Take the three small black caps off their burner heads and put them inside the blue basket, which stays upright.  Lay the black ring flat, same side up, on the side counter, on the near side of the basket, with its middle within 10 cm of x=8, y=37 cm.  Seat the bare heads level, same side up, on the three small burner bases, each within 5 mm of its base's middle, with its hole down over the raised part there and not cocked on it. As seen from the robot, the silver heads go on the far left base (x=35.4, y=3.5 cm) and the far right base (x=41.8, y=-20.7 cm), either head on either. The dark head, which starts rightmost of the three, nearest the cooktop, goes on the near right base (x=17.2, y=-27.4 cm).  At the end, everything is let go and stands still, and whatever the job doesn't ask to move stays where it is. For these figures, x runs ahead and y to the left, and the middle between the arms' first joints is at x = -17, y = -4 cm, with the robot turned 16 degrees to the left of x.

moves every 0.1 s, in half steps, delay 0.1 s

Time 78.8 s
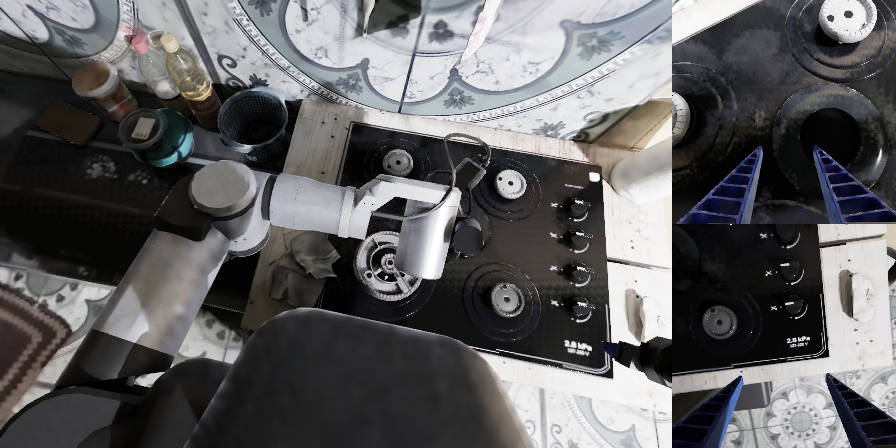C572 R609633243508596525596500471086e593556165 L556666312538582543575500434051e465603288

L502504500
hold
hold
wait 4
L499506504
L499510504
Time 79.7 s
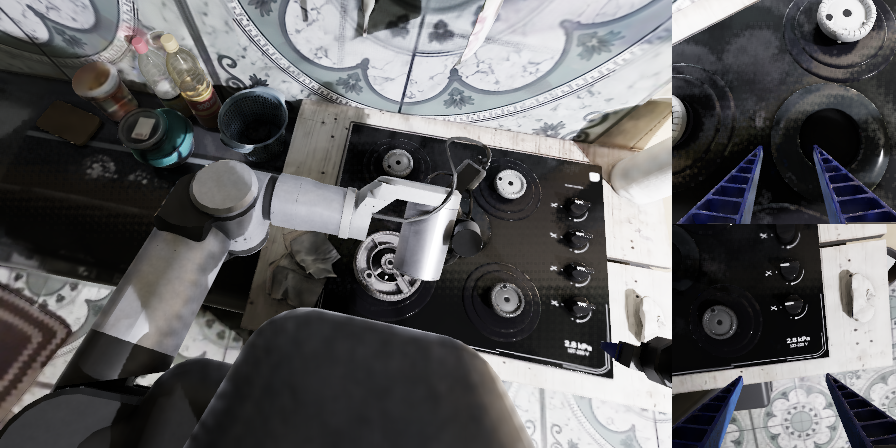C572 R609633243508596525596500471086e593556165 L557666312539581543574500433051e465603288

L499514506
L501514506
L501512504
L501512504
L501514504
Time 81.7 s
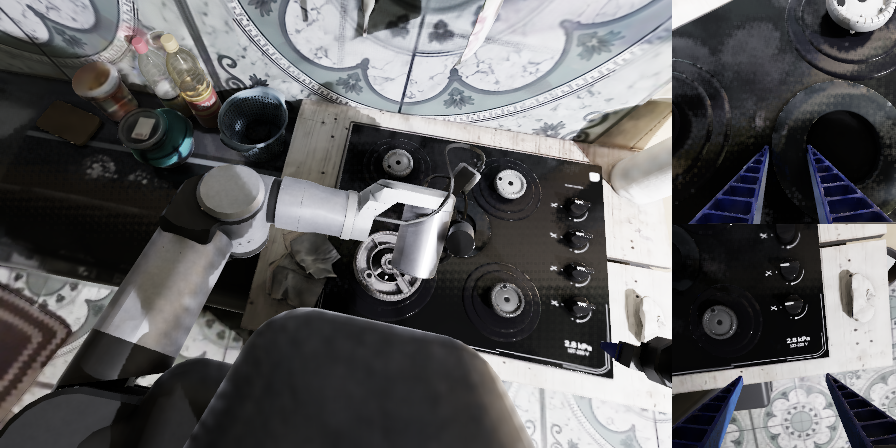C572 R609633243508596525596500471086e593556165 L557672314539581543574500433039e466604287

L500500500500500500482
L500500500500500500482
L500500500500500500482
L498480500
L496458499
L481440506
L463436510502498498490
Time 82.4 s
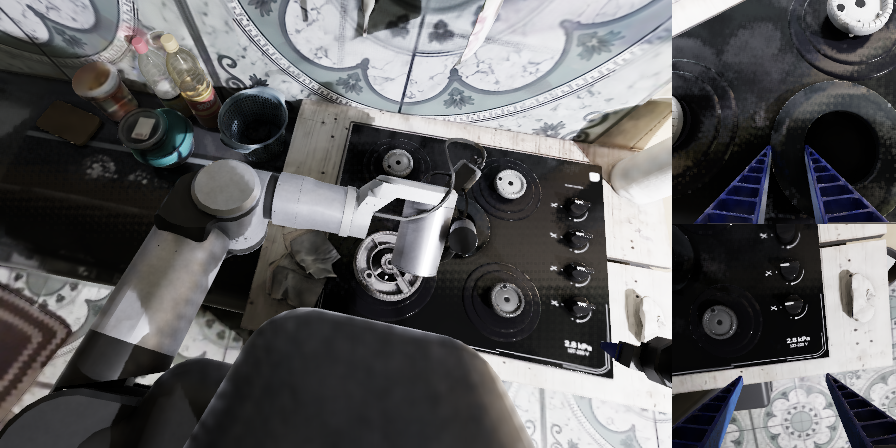C572 R609633243508596525596500471086e593556165 L555668313538582543575500434034e464601288

L452444513
L453448509502496498490
L473468506
L496484501
L504494499
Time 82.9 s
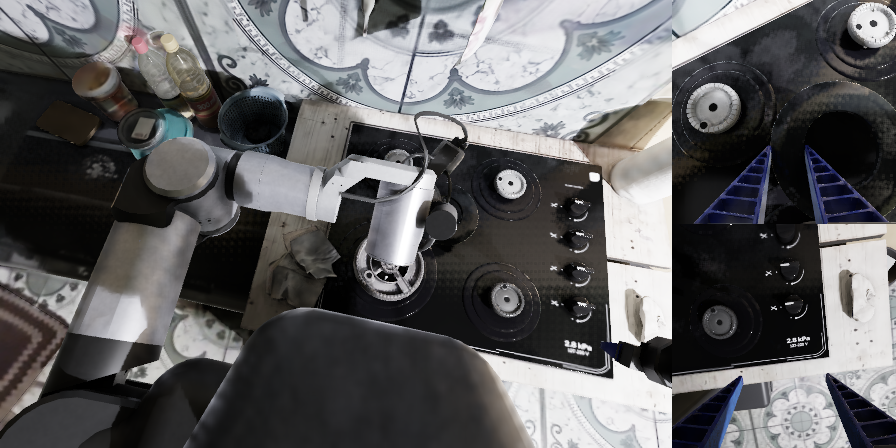C572 R609633243508596525596500471086e593556165 L545658316537582545577500436034e455596292

L504494501
L502494502
L502494502
L502494502
L502496502
hold
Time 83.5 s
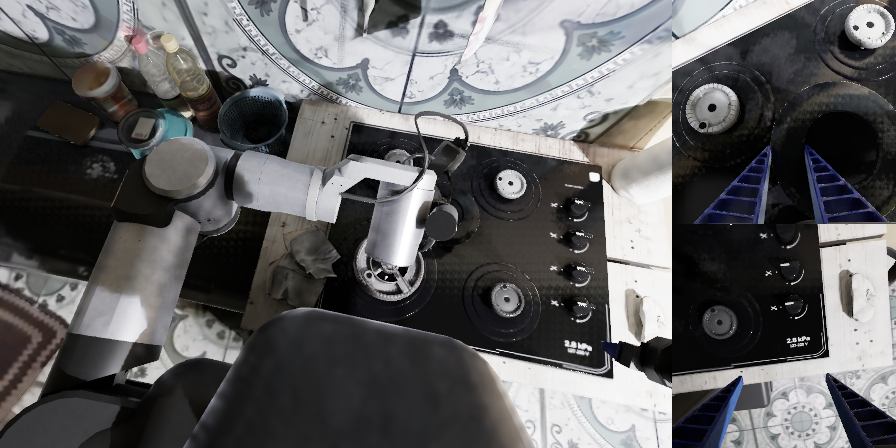C572 R609633243508596525596500471086e593556165 L546658316537581544577500436034e454596292

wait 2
L470498505
L440498507500502500490
L432502507500504500490
L436504500
L433502501
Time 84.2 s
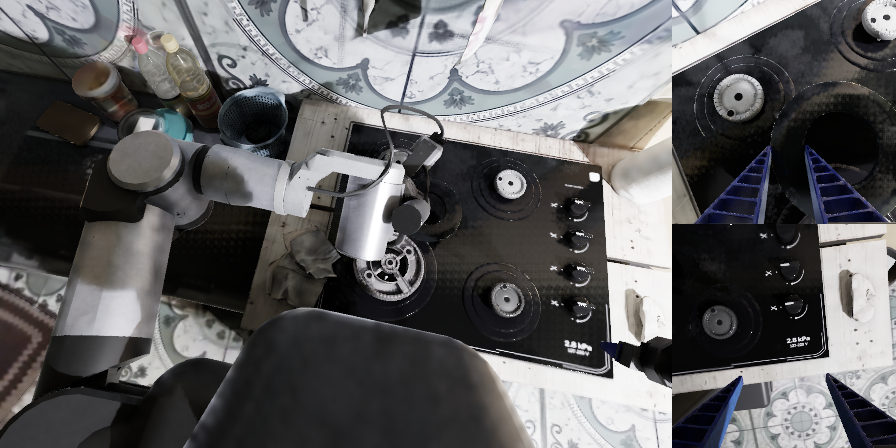C572 R609633243508596525596500471086e593556165 L535657318539581545576500435034e443595294

L431502503500504500490
L431502503e423512493
L427502502500504500490e422514489
L429502504
L431502503502502498490
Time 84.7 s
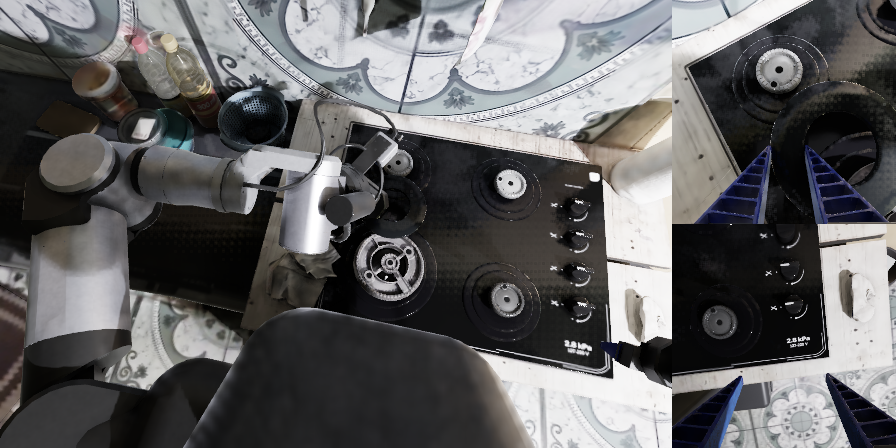C572 R609633243508596525596500471086e593556165 L519656319540580544574500433034e426596293

L431502503
L429504504500504500490
L431502503
L429504504
L427502504500502500490
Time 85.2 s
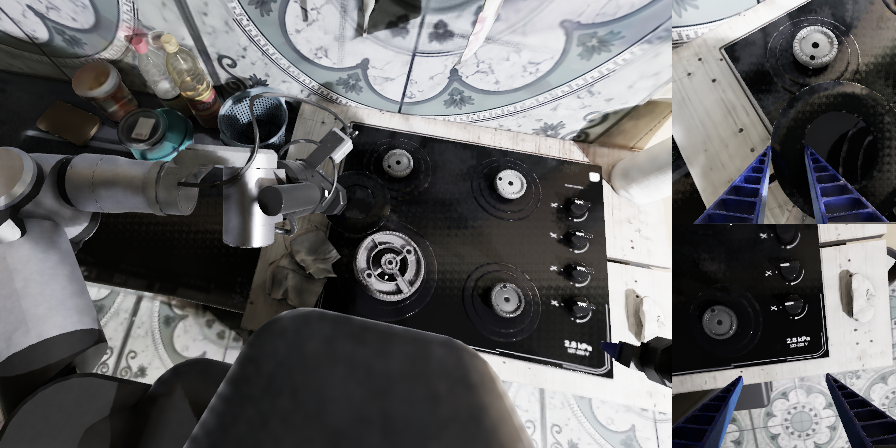C572 R609633243508596525596500471086e593556165 L499656322542579545573500431034e406593286

L429504504e433492456
L429504504500502498490e436490453
L429504504498504498490
L427504504
L430506506500502500490
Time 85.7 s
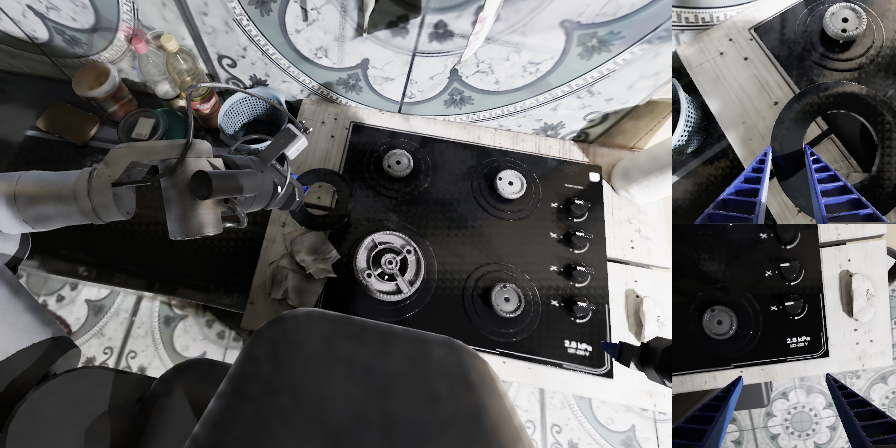C572 R609633243508596525596500471086e593556165 L481655323544579544571500429034e390588274

L427508504
L427510504
L428512506498500500490
L426514506
L426516506498500500490
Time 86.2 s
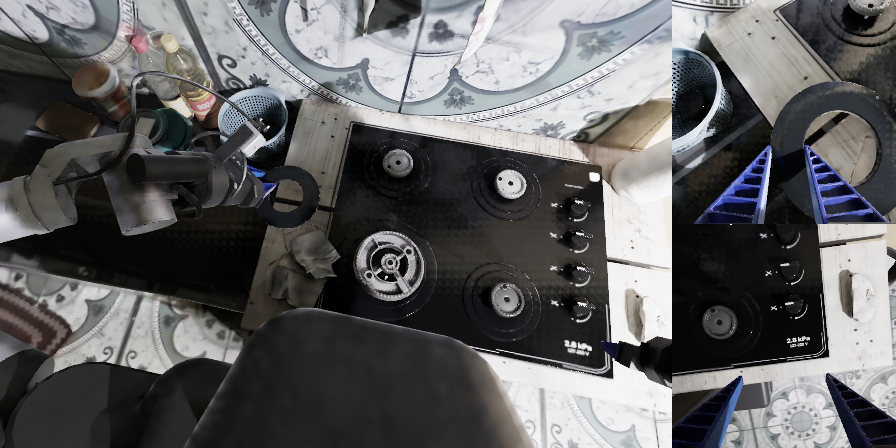C572 R609633243508596525596500471086e593556165 L464656325545578543569501427034e380580262

L427520504
L425524504
L427526504
L429534504
L429540504
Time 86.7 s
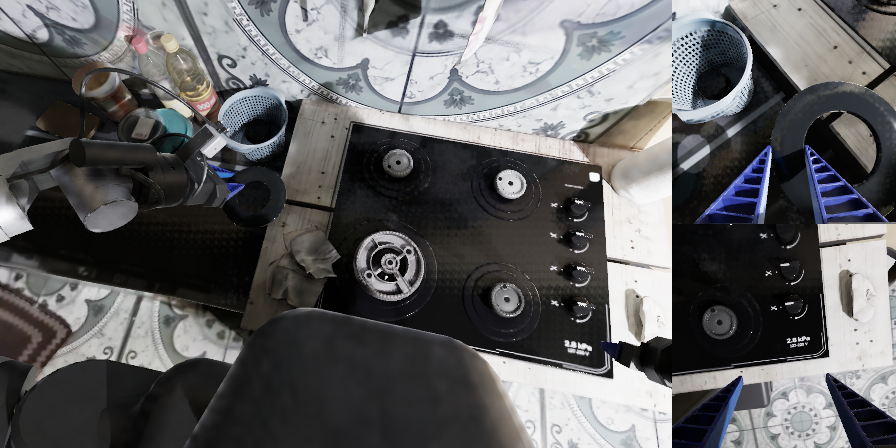C572 R609633243508596525596500471086e593556165 L448660326546578543568500426034e377574254

L431542501497496503490
L434546500497492503490
L440552499497492503490
L444556496495494503490
L452560496496494501490
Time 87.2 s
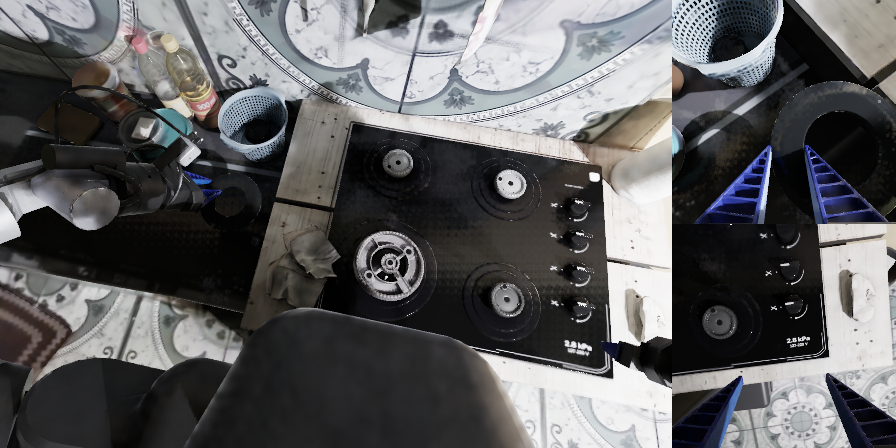C572 R609633243508596525596500471086e593556165 L431671327543579543570501429034e376575252

L456566496496492501490
L457568493495492503490
L468570495497494503490
L476574495
L482572492496496501490e497554505
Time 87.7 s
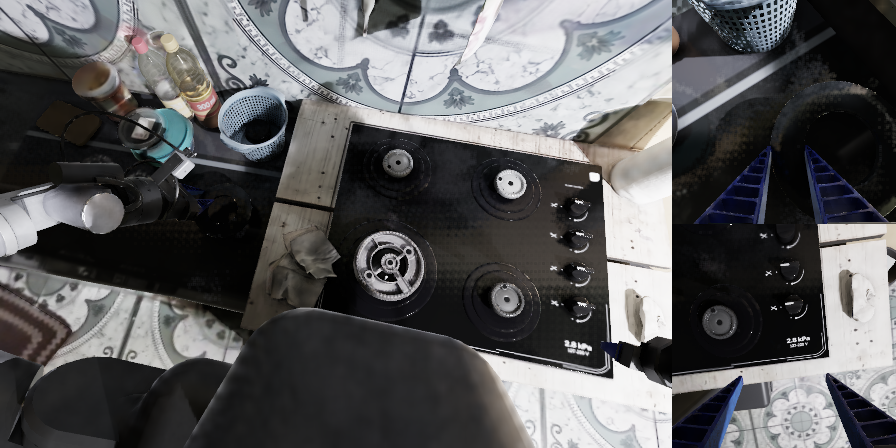C572 R609633243508596525596500471086e593556165 L423686328540580544573501432034e376582254

L487556495e498546500
L493542497
L496524499500500500517
L495510497500500500517
L496502499500498500514
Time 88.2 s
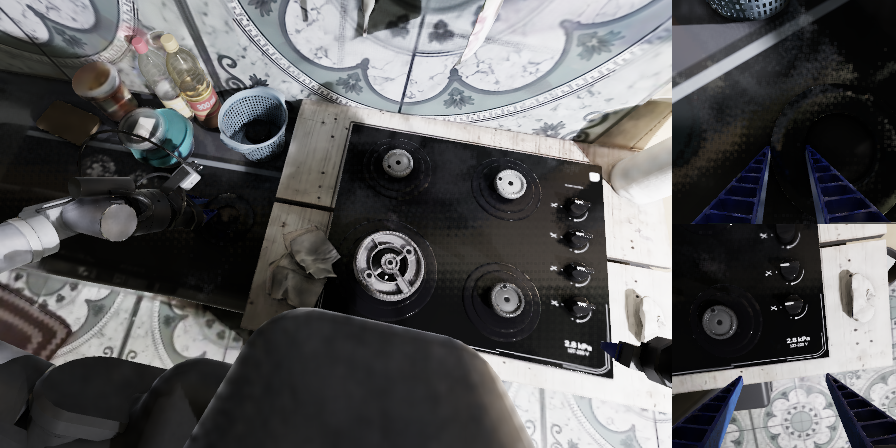C572 R609633243508596525596500471086e593556165 L421697327540581544574500433042e376591255

L497506495
L499506494
L501504496
L499502496
L499474496
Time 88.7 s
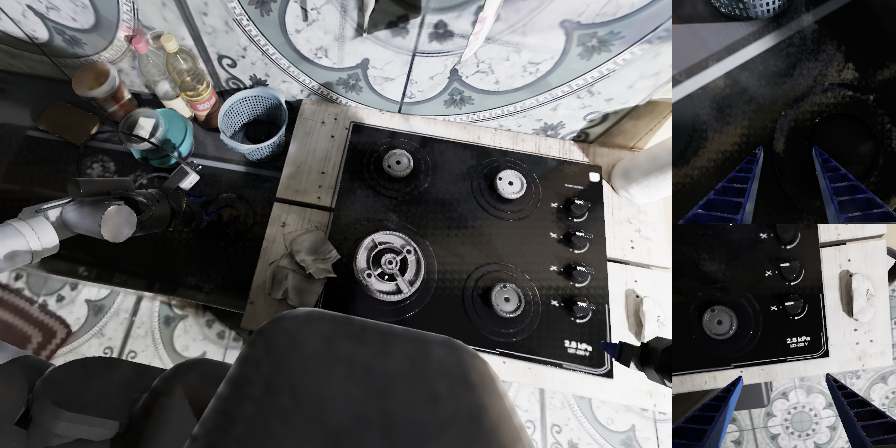C572 R609633243508596525596500471086e593556165 L421697327539581544574500433050e375590255

L497446497
L495410497
L496392493
L494396491
L494410491
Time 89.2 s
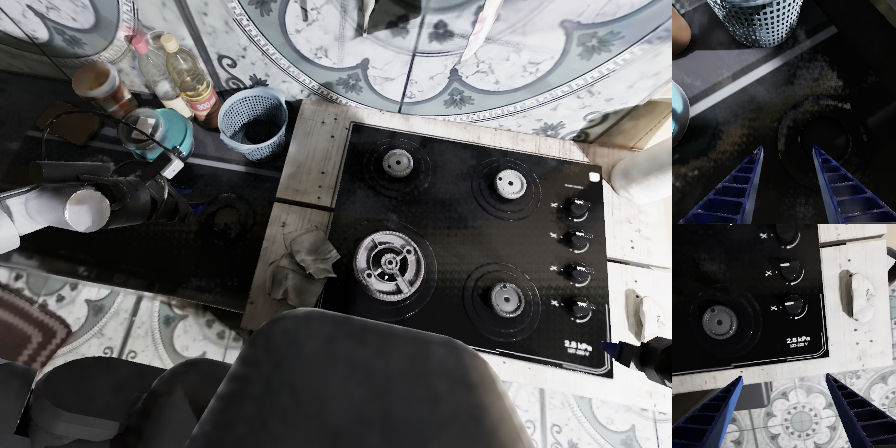C572 R609633243508596525596500471086e593556165 L419681326539581544575500433050e375578251

L497452495
L500484500
hold
hold
hold
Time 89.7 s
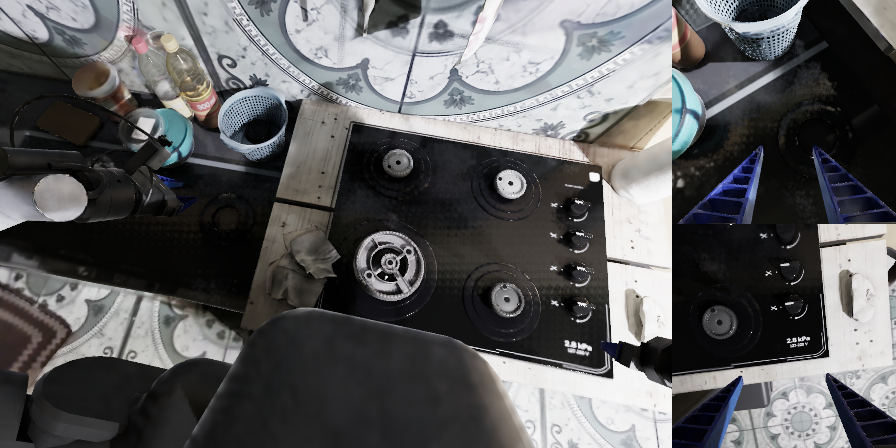C572 R609633243508596525596500471086e593556165 L419670325539581544574500433050e376569247

hold
hold
hold
hold
hold
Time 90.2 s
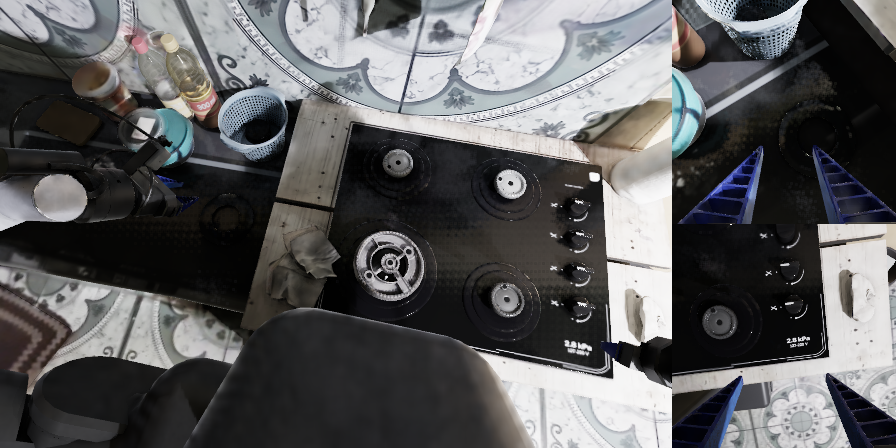C572 R609633243508596525596500471086e593556165 L419670324539581544574500433050e376569247

hold
hold
hold
hold
hold
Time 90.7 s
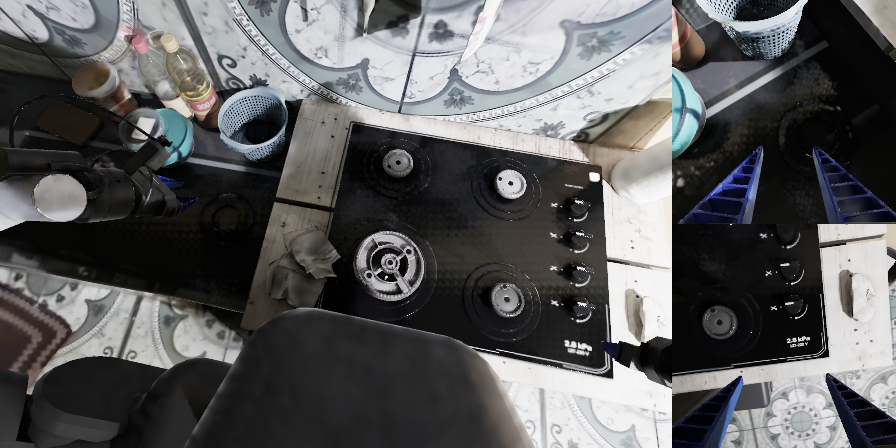C572 R609633243508596525596500471086e593556165 L419670324539581544574500433050e376569247

done
